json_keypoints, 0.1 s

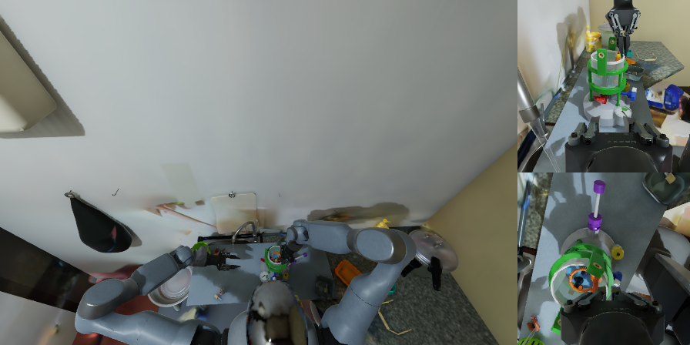R 335 -93 245, -9 24 -97, -94 -33 1, 9. L 361 131 216, 5 -85 -52, -100 -7 1, 40. Camera -41 38 1313, 70 -3 -72, -5 -100 -1
{"right": {"points": [346.4, -122.2, 361.1, 348.8, -88.3, 245.1, 321.6, -97.7, 245.4]}, "left": {"points": [355.0, 233.5, 278.3, 331.2, 129.1, 216.2, 391.2, 133.1, 215.6]}}

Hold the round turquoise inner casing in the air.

{"right": {"points": [349.7, -135.7, 393.3, 355.5, -100.6, 277.8, 328.4, -109.1, 277.3]}, "left": {"points": [369.5, 244.4, 277.9, 339.2, 144.9, 206.5, 416.7, 153.6, 204.1]}}
